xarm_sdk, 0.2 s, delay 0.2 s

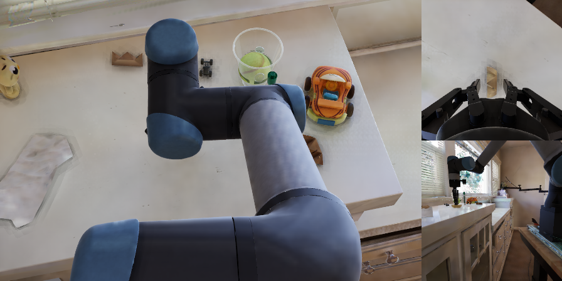R 624 -190 39, -1 0 -100, -19 98 0, 50. Camera 162 25 1004, 39 -24 -89, -52 -86 0
arm.set_servo_cartesian([623.5, -189.6, 39.0, 179.9, -0.6, -168.8])
arm.set_gripper_position(497)

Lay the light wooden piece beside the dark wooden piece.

arm.set_servo_cartesian([623.8, -190.1, 28.0, 179.8, -0.5, -169.0])
arm.set_gripper_position(498)
